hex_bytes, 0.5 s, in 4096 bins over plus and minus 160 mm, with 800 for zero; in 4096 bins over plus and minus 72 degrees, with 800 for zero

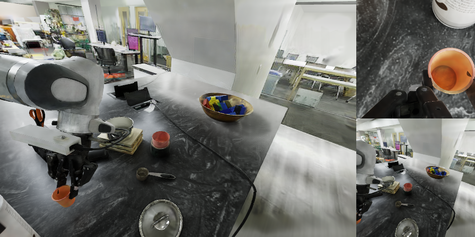R -265 397 231, -12 88 -46, -97 0 25, 38. Camera 474, 5 52 85, 100 -9 0

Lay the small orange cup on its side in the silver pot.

36D83525585566C69D8F6
